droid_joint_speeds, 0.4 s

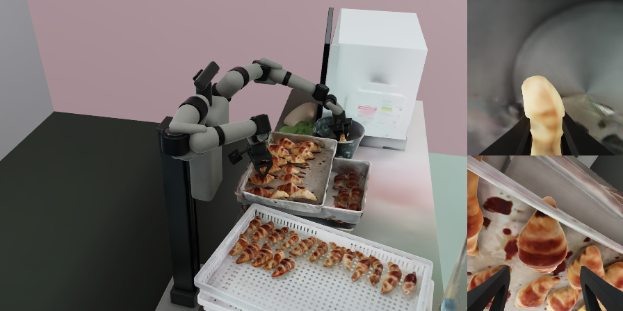R joints -78 83 -59 -140 -31 -70 -52, 285 -130 308, 9 12 -99, -52 85 6, 63. L joints -49 70 -47 -87 -1 0 -58, 554 385 167, 29 -15 -94, -96 -3 -29, 22. Torso joints 707. Base. Camera 567 -1492 1318, -23 79 -56, 96 27 0

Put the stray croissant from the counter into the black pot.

[-0.08, -0.03, -0.15, 0.03, -0.16, 0.06, 0.10, 0.31, 0.03, -0.05, 0.01, 0.04, -0.03, 0.00, 0.02, 0.78, 0.000, 0.000, 0.000, 0.000]
